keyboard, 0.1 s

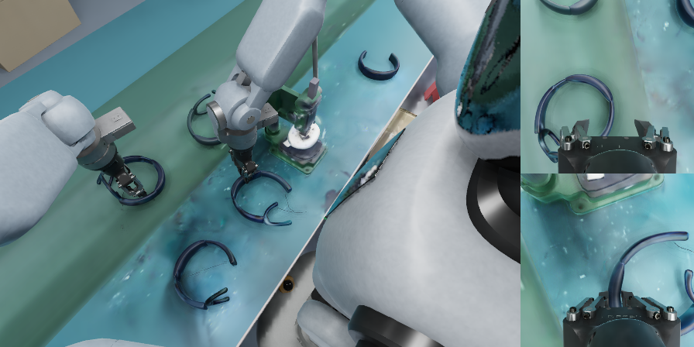R -51 723 396, -1 100 -3, 55 -3 -84, 19. L -322 644 337, 1 99 14, 65 10 -75, 70. Camera 753, -1 87 50, 100 1 0

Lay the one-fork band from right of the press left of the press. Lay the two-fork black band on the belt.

R> f3 w1 x19
